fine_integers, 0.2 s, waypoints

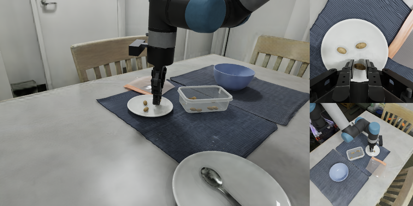R 656 117 40, 1 1 -100, 64 -77 0, 22. Camera 240 514 319, 65 -61 -46, -66 -75 5
65590,11650,3955,-29530,-10618,-115,2199

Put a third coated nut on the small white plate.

65498,11672,3468,-29504,-10676,-58,0
